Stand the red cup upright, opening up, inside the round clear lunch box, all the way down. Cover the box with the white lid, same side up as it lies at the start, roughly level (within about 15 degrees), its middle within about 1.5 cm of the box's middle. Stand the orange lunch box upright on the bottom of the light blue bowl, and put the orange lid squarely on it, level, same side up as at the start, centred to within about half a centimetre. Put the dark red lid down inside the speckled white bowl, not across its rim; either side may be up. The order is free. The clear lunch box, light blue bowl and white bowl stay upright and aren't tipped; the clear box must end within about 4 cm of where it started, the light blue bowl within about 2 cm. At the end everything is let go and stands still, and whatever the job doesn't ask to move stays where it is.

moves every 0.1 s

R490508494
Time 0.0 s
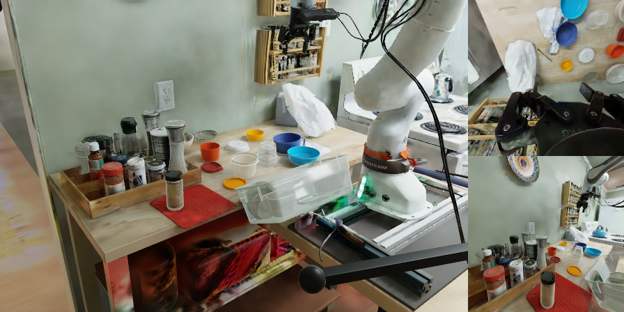C523 R558558622493598519411503454087e617482504

R480516489
R470523483499499500500
R464528481
R463528481499500500500
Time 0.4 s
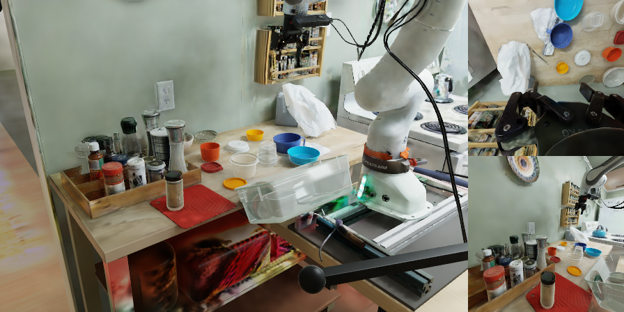C523 R551564618494598518412503453087e616482504

R463528482498500500500
R463528482
R463528482498499500500
R463528482497499500500
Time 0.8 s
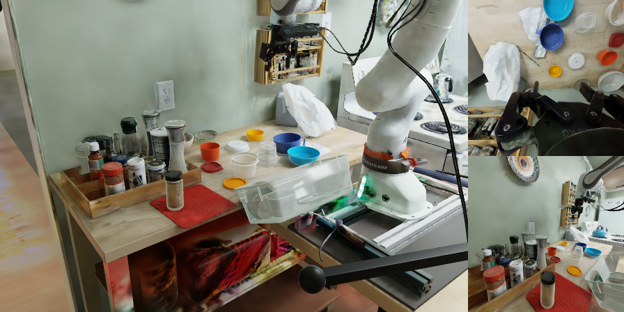C523 R540572612495599516413504451087e613481507

R462529481497499500500
R462528482497499500500
R462529482497499500500
R462529482497499500500
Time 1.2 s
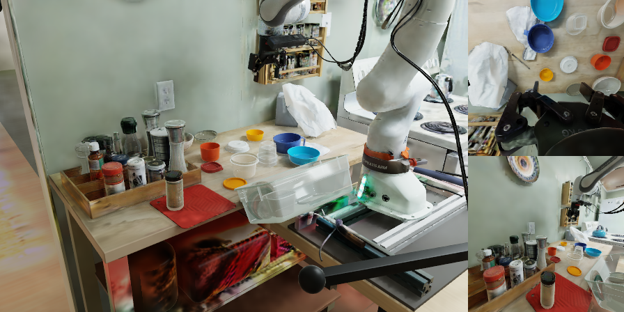C523 R530581606497599513414504449087e609481511

R462528482496500500500
R461528482496500500500
R460528483496499500500
R459527484496499500500
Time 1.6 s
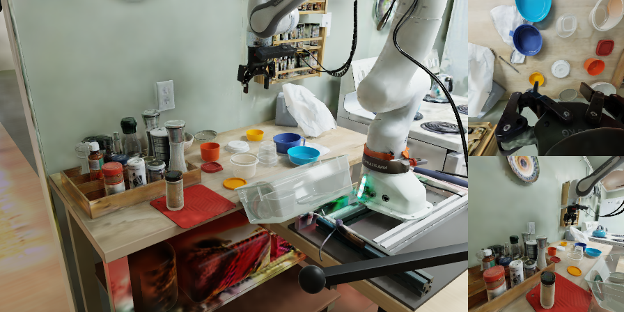C523 R520590599498599510415503447087e604482516

R458527484496499500500
R457527485496500500500
R457527485496500500500
R457528485496499500500
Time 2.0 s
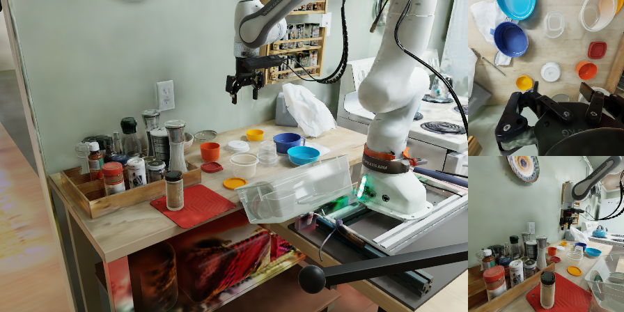C523 R510598593498600506416502445087e597483522

R458529485497499500500
R458529486497499500500
R458529486
R459529487498499499500
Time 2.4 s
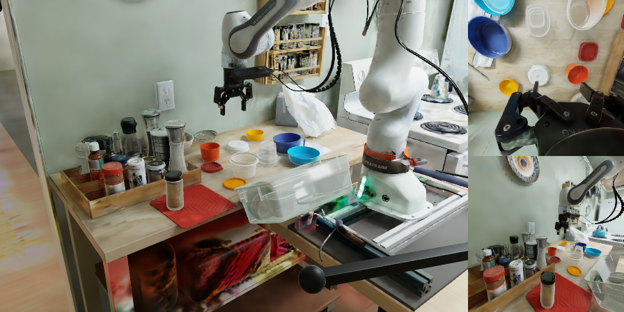C523 R500607587498600503417500444087e589486528

R459530488
R459531488498499499500
R460531489
R464528491
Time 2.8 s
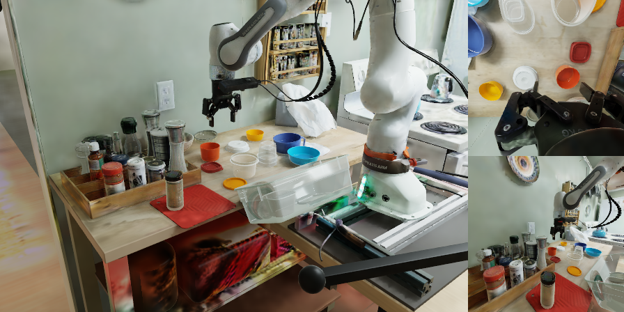C523 R490616581499600501418500442087e582490533

R468525494499500499500
R473521496
R477517498
R480514499
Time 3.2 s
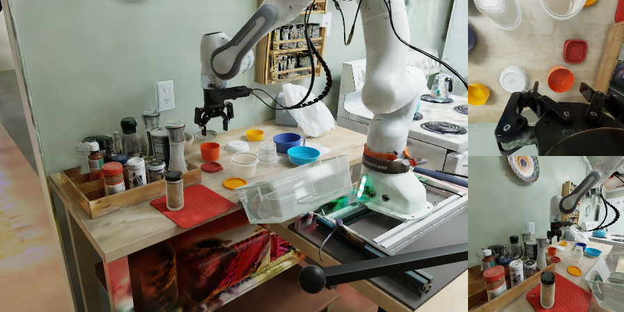C523 R484623578500600499418500442087e576494537

R485509500
R487508501
R489507502
R490507503
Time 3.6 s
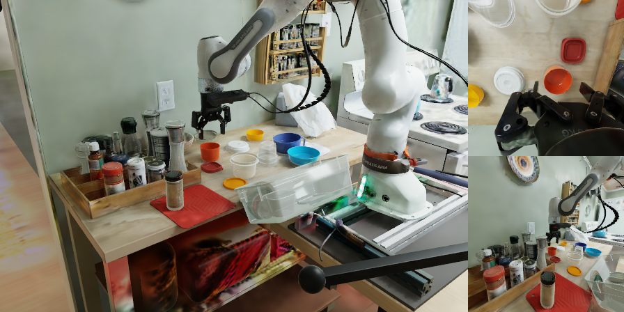C523 R482626577500600499418500442087e573496538

R491508503
R491509502
R491509502
R492506503
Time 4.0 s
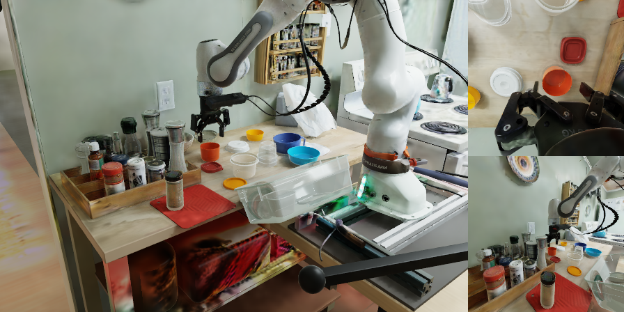C523 R481628577500600499418500442087e572497539

R493503504
R494500504
R494499505
R495499504
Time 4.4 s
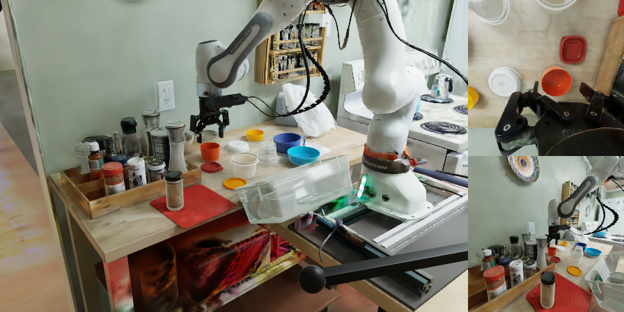C523 R480629577500600499418500442087e571498540

R495500503
R497501502
R499501501
hold
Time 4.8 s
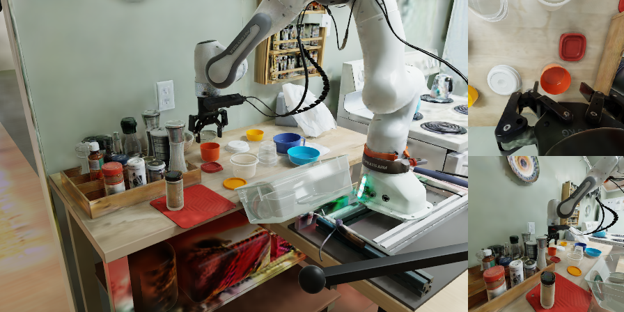C523 R479629578500600500418500443087e571498540

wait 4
R502502501
R503505502
R503508502
R502511501
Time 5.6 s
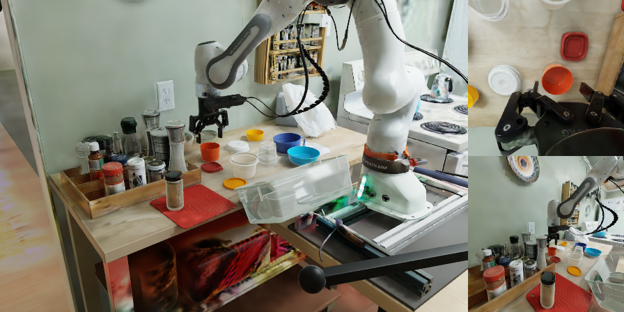C523 R479630578500600500418500443087e570499540

R501514500
R501516499
R501515499
R501513499
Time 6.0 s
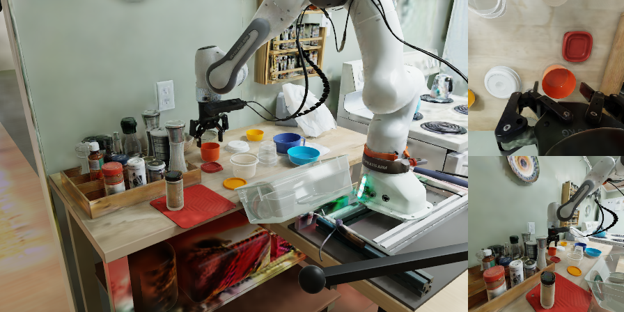C523 R480634579501600500418500442087e569500541

R501508499
R500505499
R500502499
hold
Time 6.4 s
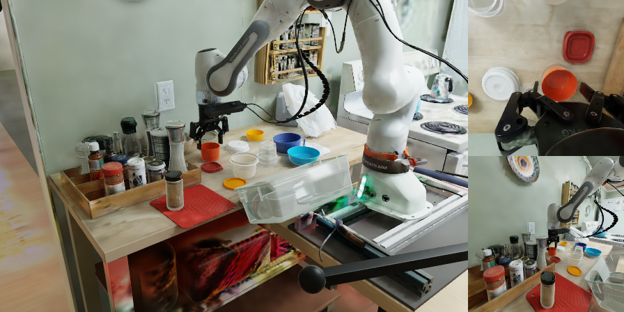C523 R479635578500600500418500442087e568501542

hold
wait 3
R502501499500500500460
R502501499500500500460
R502500499500500500460
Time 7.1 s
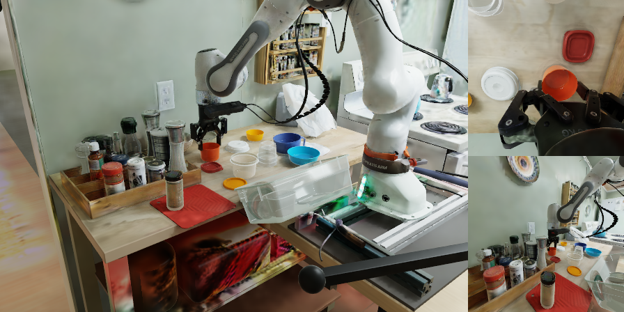C523 R479635578500600500418500443074e568501542

R502500500500500500460
R503498499500500500460
R503498499500500500460
R503497499500500500460
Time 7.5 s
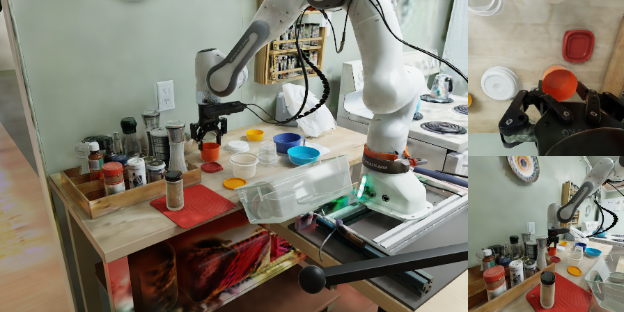C523 R479635578500600500418500443073e568501542

R503497499
R503497499
R503497499
R503497499
R503492499
R503486499
R502465499
R502445499
R504450497
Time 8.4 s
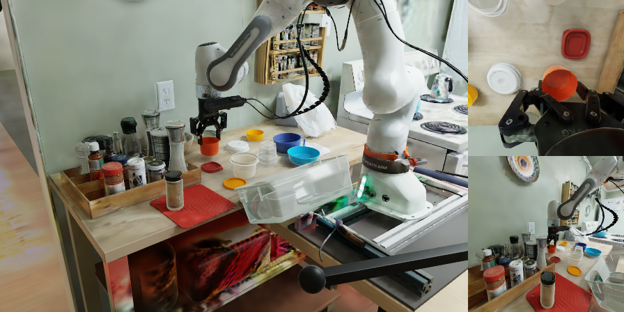C523 R479628580499600502418500443073e570498540

R504463495
R504480494497499499490
R504494494497499499490
R504500494496499498490
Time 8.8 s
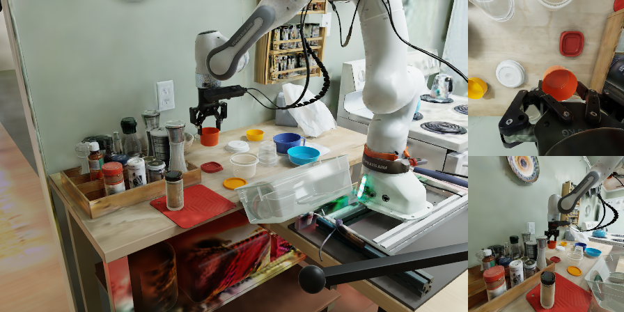C523 R479621579499600503418501443073e574495537

R503500494496499499490
R501499496497499499490
R500498498
R499498500
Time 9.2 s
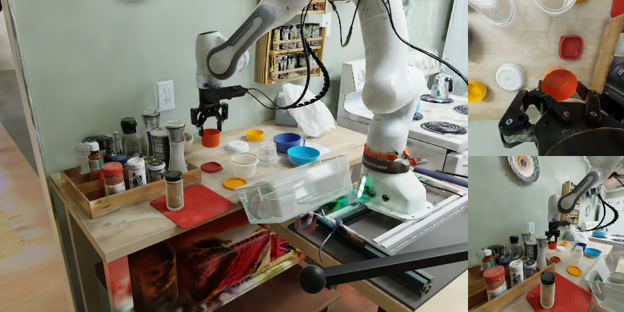C523 R480622578500600500418500443073e574495537

R498498501
R498498501
R498498501
R498498501
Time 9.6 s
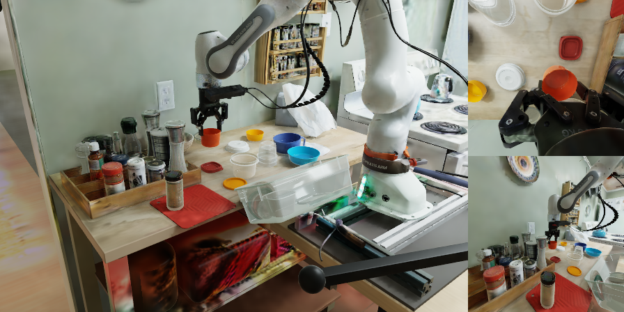C523 R480621578500600500418500442073e574495537

hold
hold
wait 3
R508495491
R515489483
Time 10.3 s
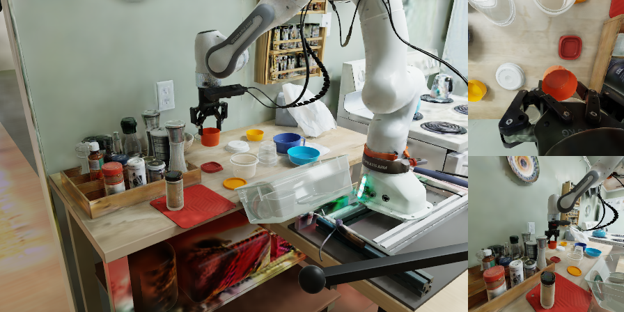C523 R480621578500600500418500442073e575494537

R524483473
R532479466
R535478466
R539478464
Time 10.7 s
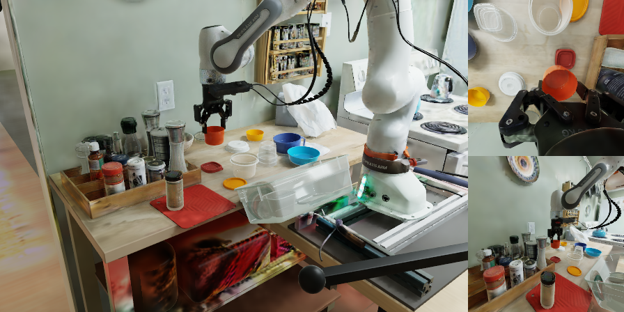C523 R485616569500600499419500442073e580490531

R541479464
R541481464
R542484463
R542486462
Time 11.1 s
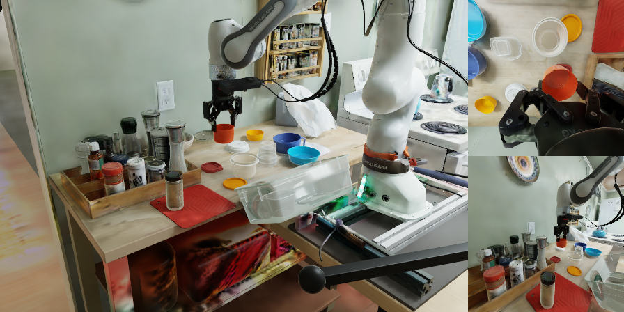C523 R494611559501600499418500442073e589485522

R541489464
R541497464
R541504465
R538509468
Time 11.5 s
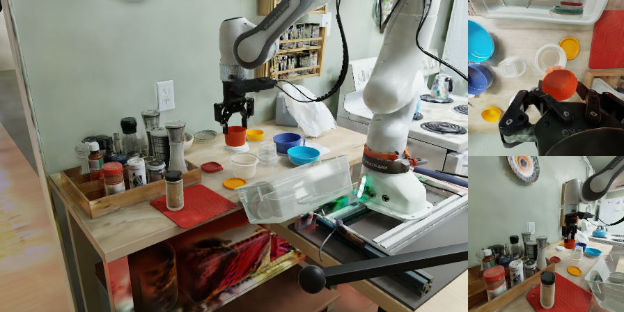C523 R504610548502600498419501442073e597483514

R529523477502501502490
R519532486502501503490
R512534493502502503490
R506534497502502503490
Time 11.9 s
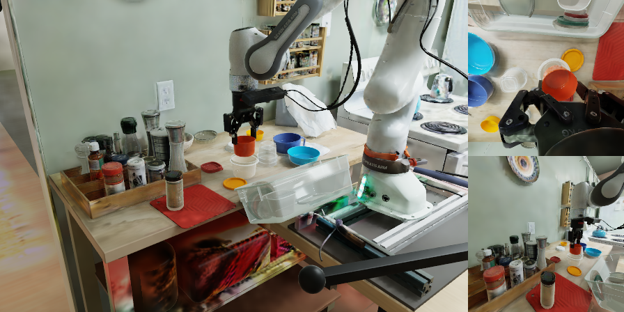C523 R510617543502600499419501441073e599482512

R501531499501502502490
R499528501502502502490
R498524502502502502490
R498521503502502501490
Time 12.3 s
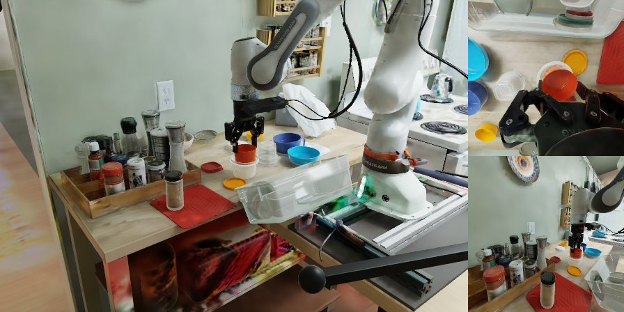C523 R510623542501600498419500441073e596483514

R498518504502501501490
R499516504503501501490
R498515505503501502490
R498515505503502502490
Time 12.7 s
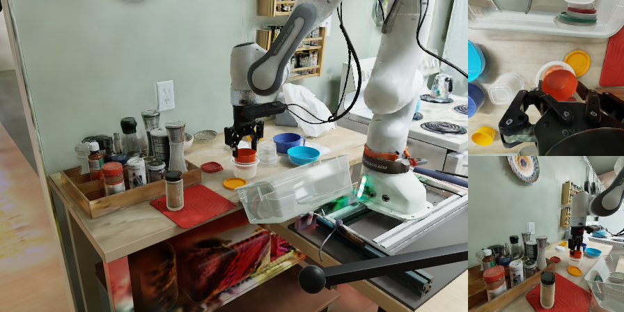C523 R510627542501600498419500441073e593484517

R499514505502502502490
R500511505
R500509504
R500506504
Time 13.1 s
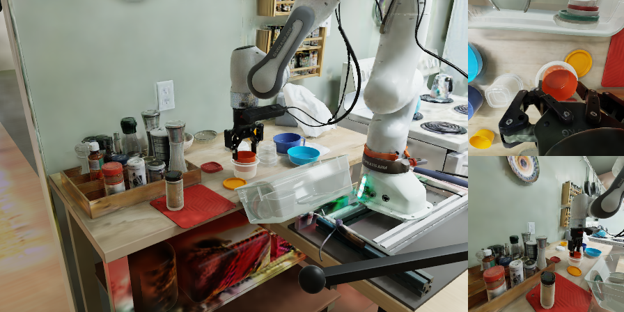C523 R510629542501600498419500442073e591484518

R500505504503501502490
R500505504503501502514
R500505504503501501509
R501504503502501501509
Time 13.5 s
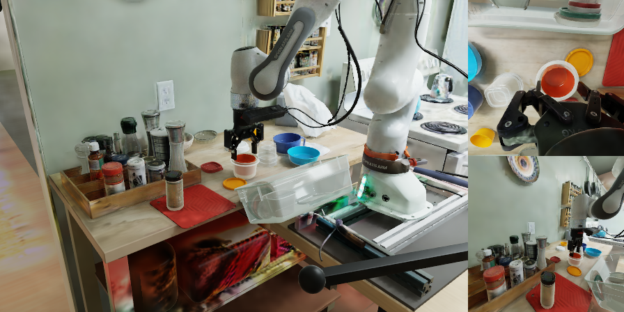C523 R510629543501600500419500442080e591484518

R500503502
R500502502
hold
hold
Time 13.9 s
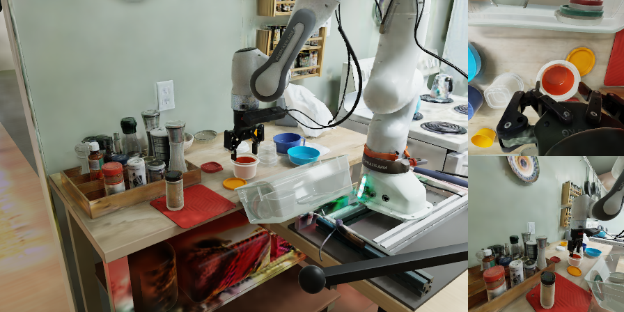C523 R510630543500600500418500442081e591484518

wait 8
R500491501
R500483503
R502475515
R505469526
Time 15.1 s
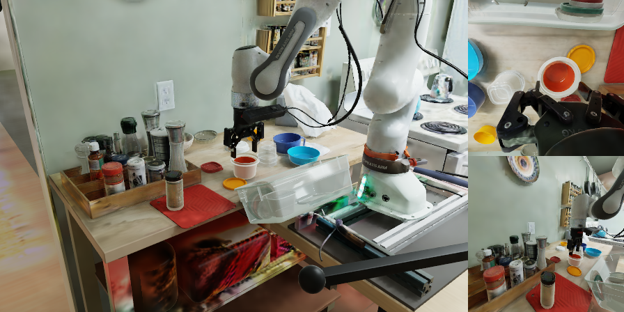C523 R510628546499600501418500443081e592484518

R508471537498499499506
R509476543498499499506
R509482543497499498505
R508488542496499498500
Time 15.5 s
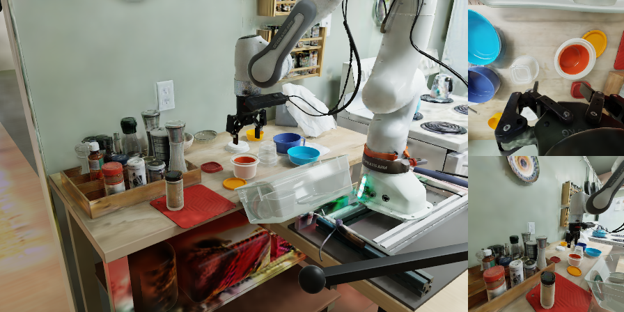C523 R513622559500600502418501443088e595483518

R507491542496499498500
R505494541496498498500
R504498542496498498500
R503501543496498498500
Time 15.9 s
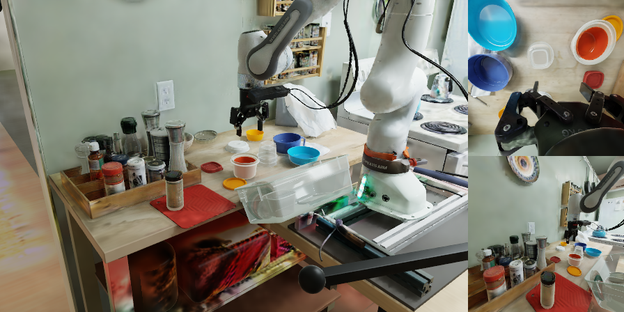C523 R516620573500600501417501444088e595484522

R503503543496498498500
R503504545496498498500
R503505546496497498500
R503505546496497497500
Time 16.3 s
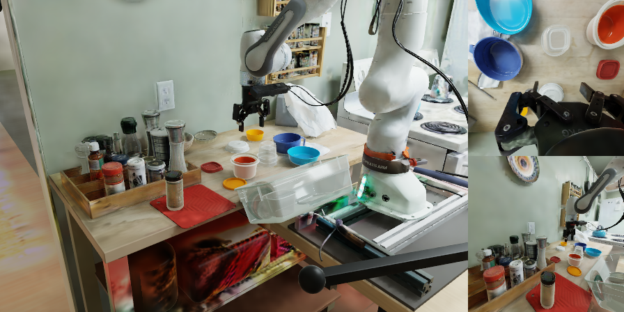C523 R518621587500600499417500444088e592485528

R502506546496497497500
R502507547496497497500
R501507546496497498500
R502509546497498498500
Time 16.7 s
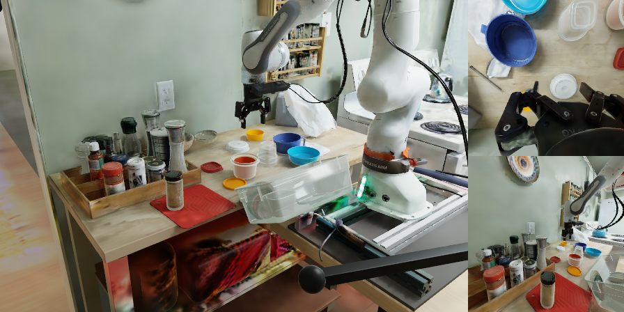C523 R520623601502600498417500444088e589488535

R502509547497498498500
R501510545497497498500
R501511546496497498500
R500511544496497498500
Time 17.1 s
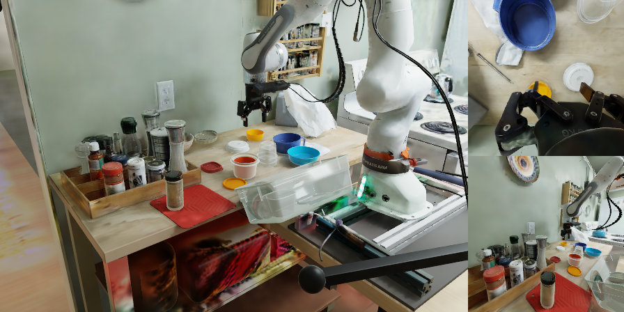C523 R523626614503600497417501444088e586492543

R499510539496497499500
R498510534497497499500
R497509527497498499500
R497508521497498499500
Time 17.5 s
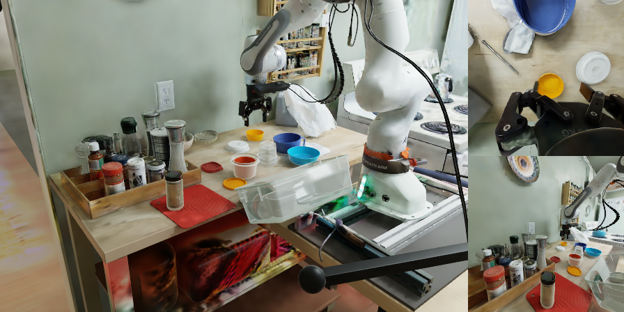C523 R524629625503600496417501444088e583496550

R497506517497497499500
R496503511498497499500
R496503508498497499500
R496504506498497499500
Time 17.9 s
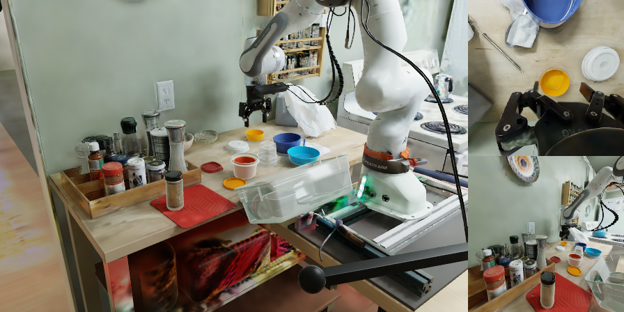C523 R524631628504600496417501444088e582499553

R497505505498498500500
R497506506498498500500
R497506506498498500500
R496505506498497500500
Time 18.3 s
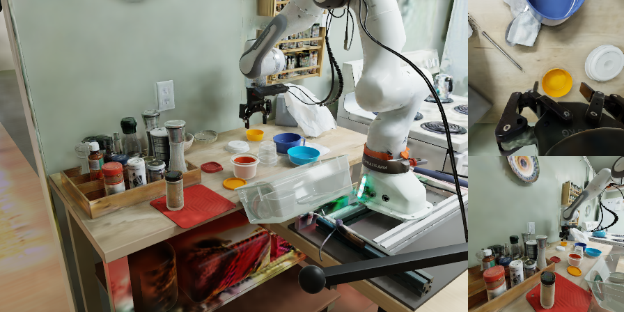C523 R525633630504600496417501444088e581500554

R495503504498497500500
R495501503498497500500
R495499502
R496498501
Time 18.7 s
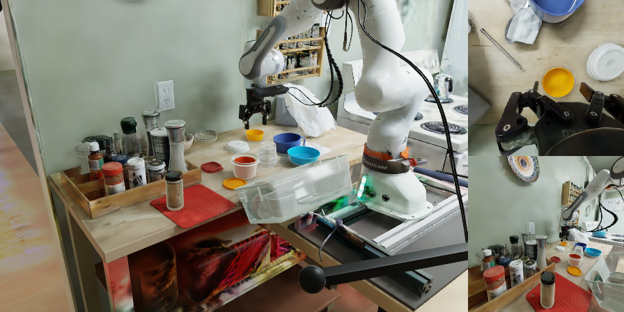C523 R525634630504600496417501444088e581501555

R496498500
R496498500
R497498499
R497499499
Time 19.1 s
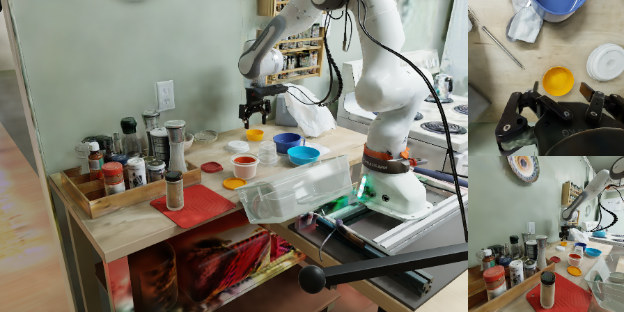C523 R524634631505600495418501442088e581501556

R497499498
R497500498
R498500498
R498500498
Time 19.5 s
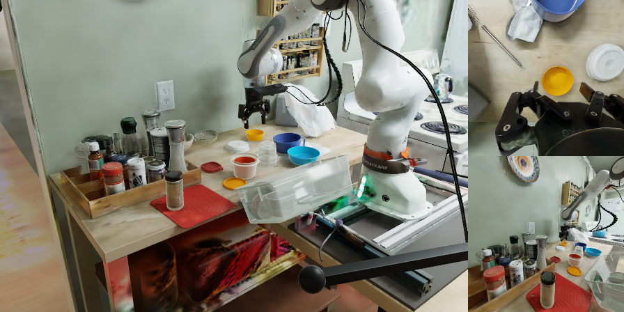C523 R524634631505600494419501442088e581502556

hold
hold
hold
hold
